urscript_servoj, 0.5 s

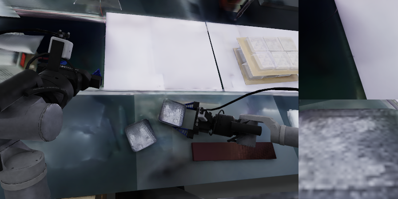R joints -41 -55 86 -85 -26 -22 -71, 328 -56 12, 33 85 -41, 93 -36 0, 103. L joints -3 29 24 -127 47 73 101, 442 327 226, 81 -19 -56, -24 -97 -1, 103. Camera 144 204 696, 36 -18 -92, -6 -98 17
servoj([-0.7223, -0.9537, 1.5048, -1.4850, -0.4494, -0.3879, -1.2353]) # right
rq_move(0) # right
servoj([-0.0473, 0.5017, 0.4275, -2.2113, 0.8160, 1.2691, 1.7577]) # left
rq_move(0) # left

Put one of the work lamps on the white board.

servoj([-0.7494, -1.0817, 1.4703, -1.6942, -0.4669, -0.2906, -1.2204]) # right
rq_move(99) # right
